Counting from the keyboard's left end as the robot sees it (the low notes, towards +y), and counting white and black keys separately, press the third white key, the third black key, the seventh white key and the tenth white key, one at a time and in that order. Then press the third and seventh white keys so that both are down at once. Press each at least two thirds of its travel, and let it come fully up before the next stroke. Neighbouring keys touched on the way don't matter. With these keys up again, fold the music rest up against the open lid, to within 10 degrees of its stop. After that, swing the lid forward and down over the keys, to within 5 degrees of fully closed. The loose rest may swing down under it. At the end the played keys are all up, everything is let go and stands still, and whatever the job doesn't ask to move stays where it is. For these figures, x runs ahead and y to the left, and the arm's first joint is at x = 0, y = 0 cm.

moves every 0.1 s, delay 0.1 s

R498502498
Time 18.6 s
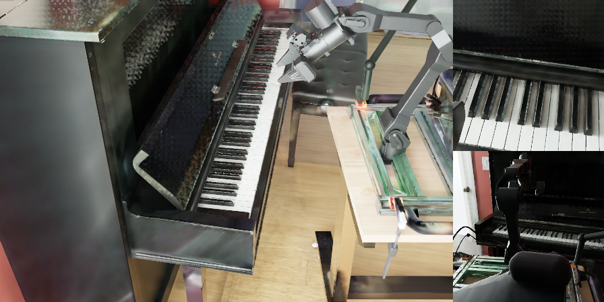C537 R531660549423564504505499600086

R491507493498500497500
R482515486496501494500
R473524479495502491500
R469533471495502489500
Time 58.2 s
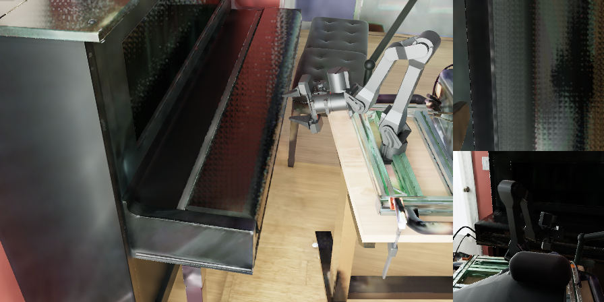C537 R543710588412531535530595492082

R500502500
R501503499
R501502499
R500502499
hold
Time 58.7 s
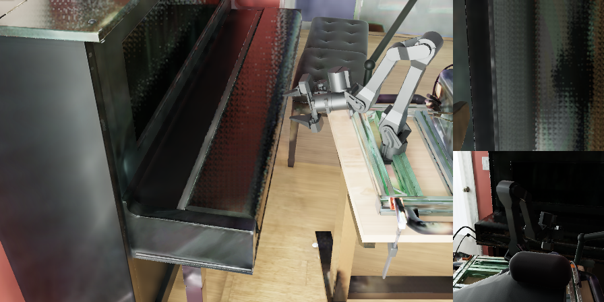C537 R543710588412532535531595491082

hold
hold
hold
hold
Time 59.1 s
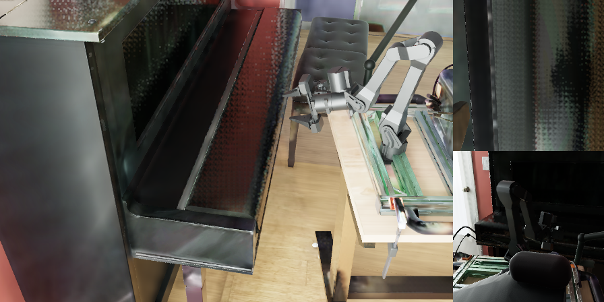C537 R543710588412532535531595491082

hold
hold
hold
hold
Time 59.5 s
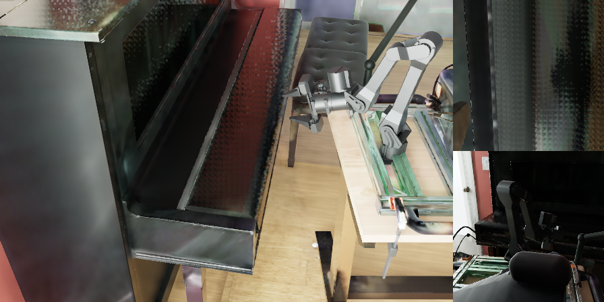C537 R543710588412532535531595491082

hold
hold
hold
hold
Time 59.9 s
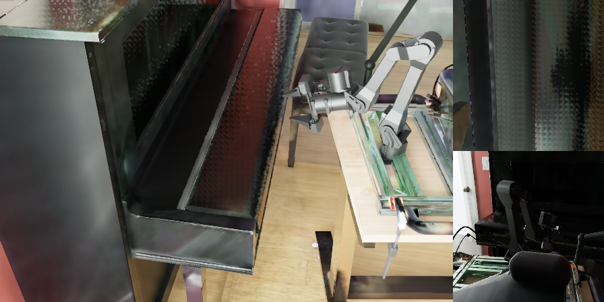C537 R543710588412532535531595491082

done
